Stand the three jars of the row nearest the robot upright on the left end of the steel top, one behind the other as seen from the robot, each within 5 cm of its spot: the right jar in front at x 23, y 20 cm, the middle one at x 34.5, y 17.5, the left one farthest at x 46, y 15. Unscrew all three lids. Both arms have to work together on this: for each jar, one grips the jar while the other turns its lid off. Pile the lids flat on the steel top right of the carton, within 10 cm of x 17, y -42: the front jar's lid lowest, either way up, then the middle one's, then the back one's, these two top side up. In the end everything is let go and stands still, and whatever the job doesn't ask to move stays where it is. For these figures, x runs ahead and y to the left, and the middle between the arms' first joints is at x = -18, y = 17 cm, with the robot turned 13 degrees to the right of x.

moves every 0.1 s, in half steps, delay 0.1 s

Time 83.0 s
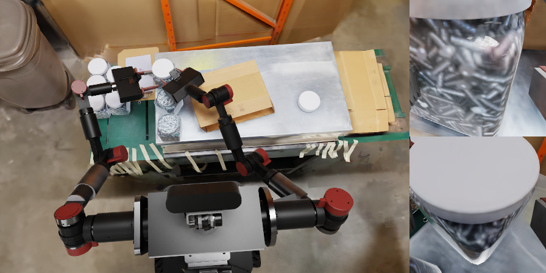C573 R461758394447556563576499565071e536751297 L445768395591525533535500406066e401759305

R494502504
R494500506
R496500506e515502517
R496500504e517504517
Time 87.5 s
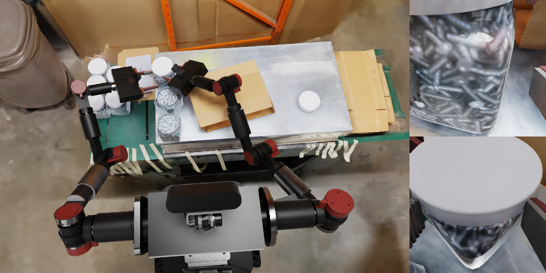C573 R461757397435555552562498579059e544750306 L444768395591525533535500406066e401759305

hold
hold
R498500500500500500514
R498500498500500500512
R498502498498498500506
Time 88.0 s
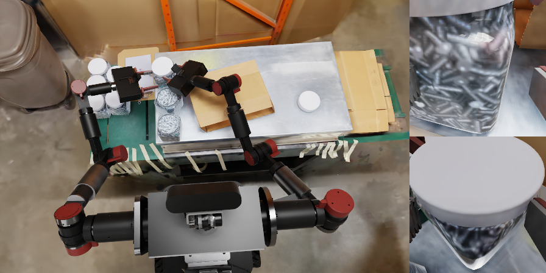C573 R461757397435555552562498579070e544750306 L445768395591525533535500406066e401759305

hold
hold
hold
R506492496
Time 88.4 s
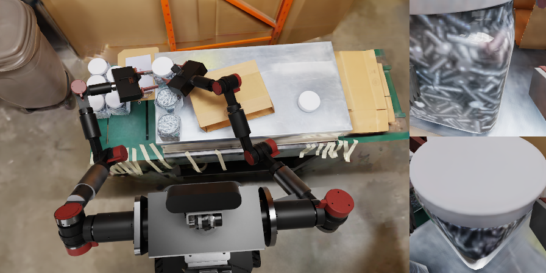C573 R461757397435556551561499579070e544750306 L445768395591525533535500406066e401759305

R513484491
R511476489500508500500
R507474486500516500500
R497488488500524500500
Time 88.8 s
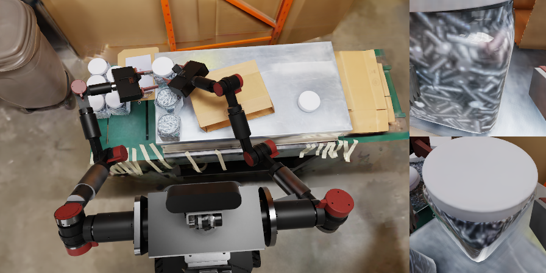C573 R462753394437556554564499577070e543750305 L445768395591525533534500406066e401759305

R491502491500532500500
R490504495502526498500
R490502495502518498500
R494510500500508500500e504502502
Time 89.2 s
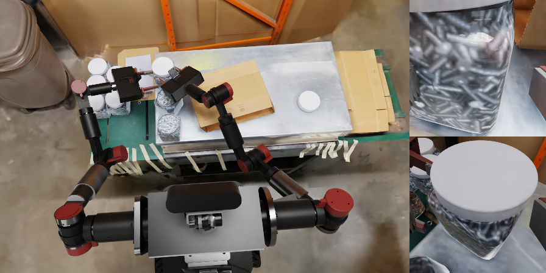C573 R460753392449555566579499561070e538751299 L445768395591525533534500406066e401759305

R496518504e513506511
R498514506
R498510506
R498506504
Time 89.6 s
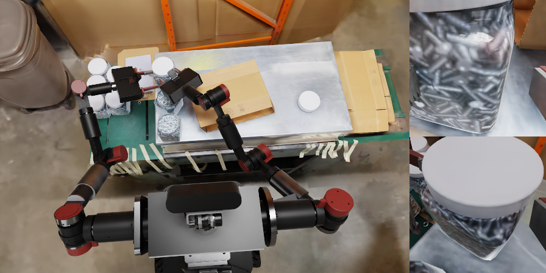C573 R460756393450556566579499561070e539751300 L445768395591525533534500406066e401759305

hold
hold
hold
R506506506
R509510513
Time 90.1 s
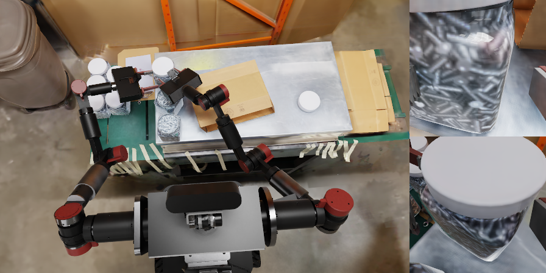C573 R460756394450556566579499561070e539752300 L445768395591525533534500406066e401759305

R505508512
R499502508
R498500504
hold
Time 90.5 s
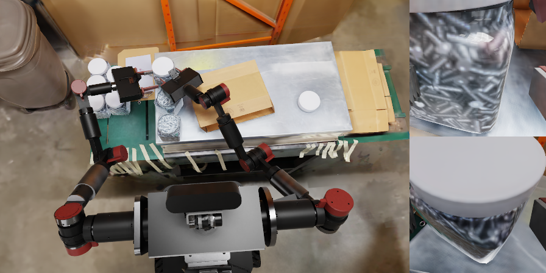C573 R460758395450556566579499561070e540752300 L445768395591525533534500406066e401759305

hold
hold
hold
hold
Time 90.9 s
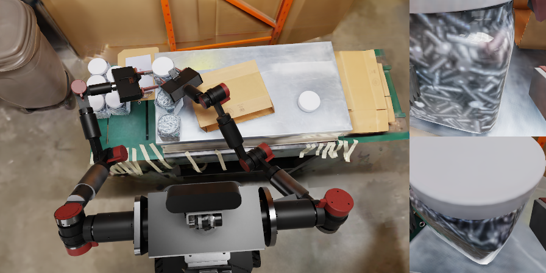C573 R460758395450556566579499561070e540752300 L445768395591525533534500406066e401759305

hold
hold
hold
hold
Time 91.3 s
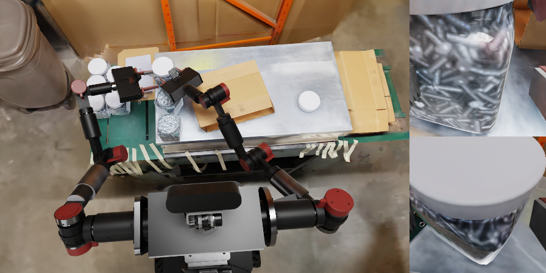C573 R460758395450556566579499561070e540751300 L445768395591525533534500406066e401759305

hold
hold
hold
hold
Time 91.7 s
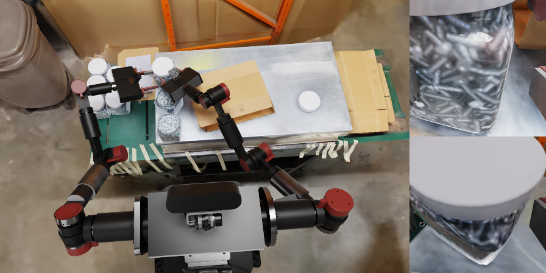C573 R460758395450556566579499561070e540751301 L445768395591525533534500406066e401759305

hold
hold
hold
hold
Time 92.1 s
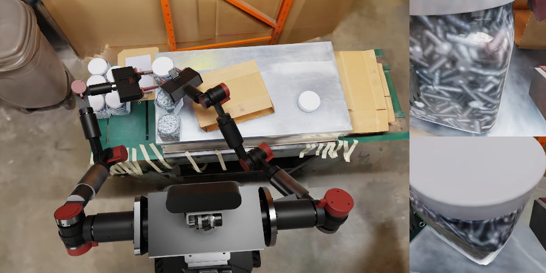C573 R460758395450556566579499561070e540751301 L445768395591525533534500406066e401759305

hold
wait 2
R500498502
R498494504
R496496504
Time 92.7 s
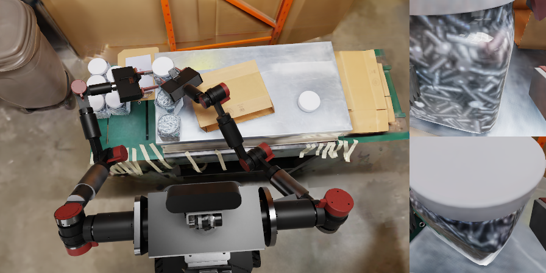C573 R460758396450556566579499561070e540751301 L445768395591525533534500406066e401759305

R496498506
R498500506
R498500504
R500500502500502500480
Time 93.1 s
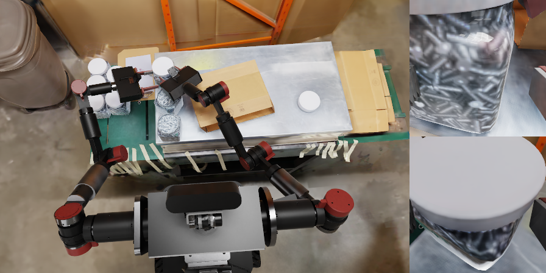C573 R459758396450556566579499561070e539750302 L445768395591525533534500406066e401759305

R500498500500500500480
R500498500500500500484
R498500500500500500489
R500500500500500500491
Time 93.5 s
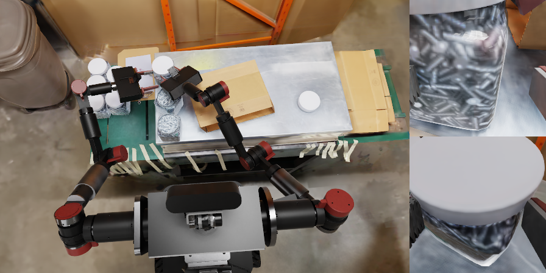C573 R460758397450556566580499560060e539750302 L445768395591525533534500406066e401759305

R500500500500500500491
R500500500500500500491
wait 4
R498500502500500500514
R496500504500500500511
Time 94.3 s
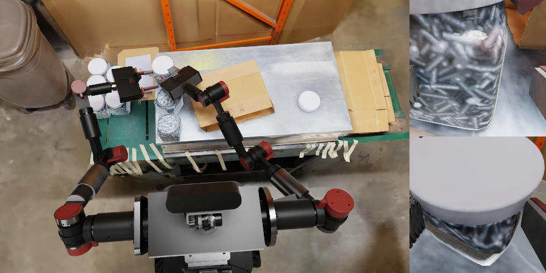C573 R460758397450556566580499560063e539750302 L445768395591525533534500406066e401759305

R502494496500500500507
R509486489
R513482489500492500500
R513482491500484500500
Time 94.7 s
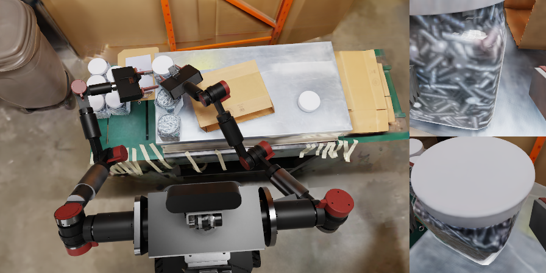C573 R460754396449555566579499562069e540750302 L445768395591525533534500406066e401759305

R512492503500476500500
R509502511498470500500
R509506513498476502500
R507504509500482502500
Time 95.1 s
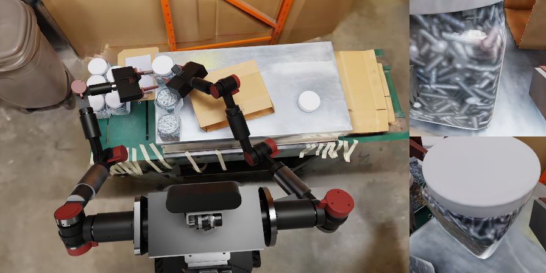C573 R463754396437556554564499577069e544750306 L445768395591525533534500406066e401759305

R500508506500490500500
R496510506
R496510506
R494508506
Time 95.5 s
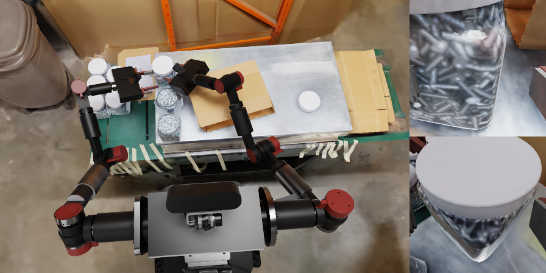C573 R462757397435556551561499579069e546749308 L445768395591525533534500406066e401759305

R496504502
hold
hold
hold
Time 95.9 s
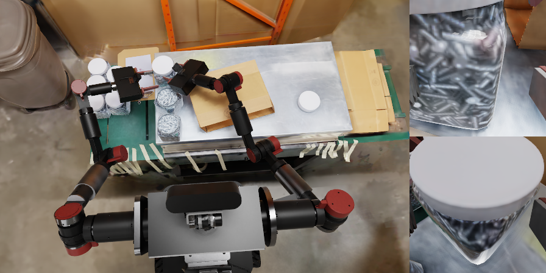C573 R462757398435556551561499579069e546749309 L445768395591525533534500406066e401759305

hold
hold
hold
hold
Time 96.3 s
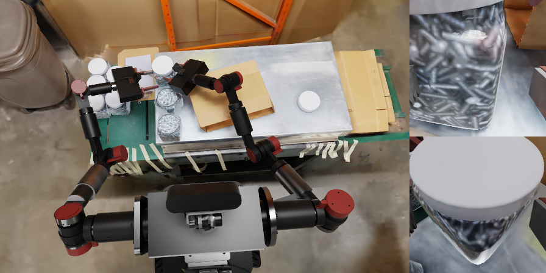C573 R462757398435556551561499579069e546749309 L445768395591525533534500406066e401759305

hold
hold
hold
hold
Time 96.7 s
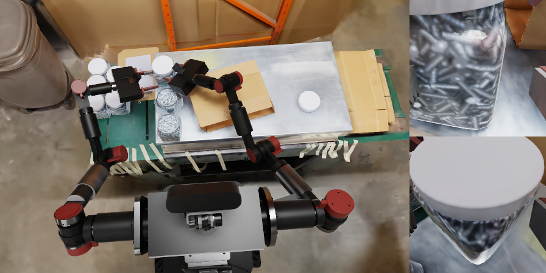C573 R462757398435556551561499579069e546749309 L445768395591525533534500406066e401759305

hold
hold
hold
hold
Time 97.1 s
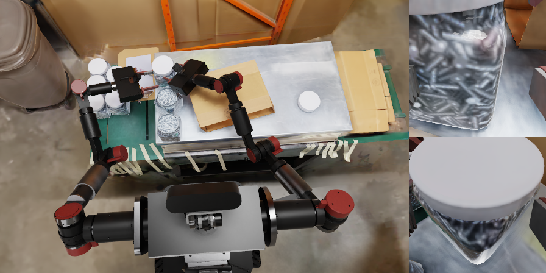C573 R462757398435556551561499579069e546749309 L445768395591525533534500406066e401759305

hold
hold
hold
hold
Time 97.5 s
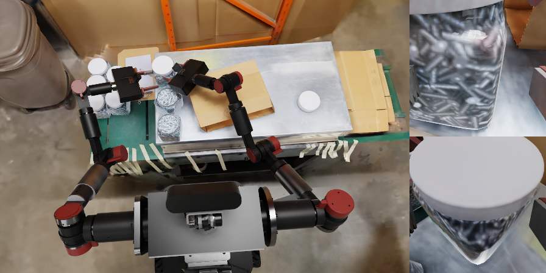C573 R462757398435556551561499579069e546749309 L445768395591525533534500406066e401759305

hold
hold
hold
hold
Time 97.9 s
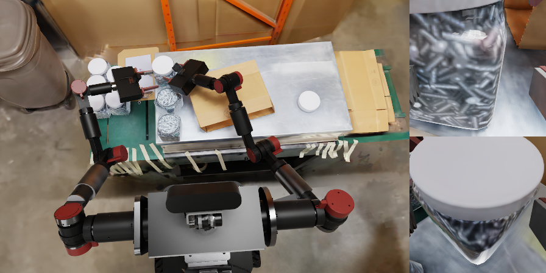C573 R462757398435556551561499579069e546749309 L445768395591525533534500406066e401759305

hold
hold
hold
hold
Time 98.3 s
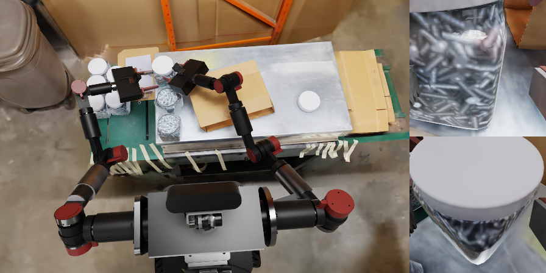C573 R462757398435556551561499579069e546749309 L445768395591525533534500406066e401759305

hold
hold
hold
hold
